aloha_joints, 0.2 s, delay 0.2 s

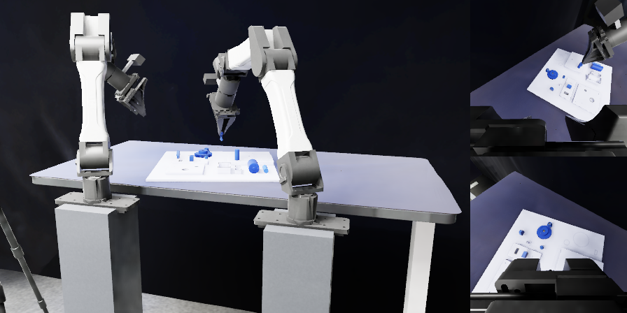R joints 36 121 106 -37 0 0, 424 60 115, 50 38 -78, 60 -80 0, 9. L joints 26 103 93 -61 47 63, 388 334 171, 53 -55 -65, -71 -70 2, 73. Camera -881 -338 343, 94 25 -22, 26 -97 0
[0.458, 1.799, 1.631, -1.065, 0.815, 1.098, 0.98, 0.631, 2.108, 1.856, -0.642, -0.006, -0.008, 0.12]

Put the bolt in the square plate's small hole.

[0.458, 1.799, 1.631, -1.065, 0.815, 1.098, 1.00, 0.768, 2.079, 1.868, -0.790, -0.004, -0.006, 0.00]
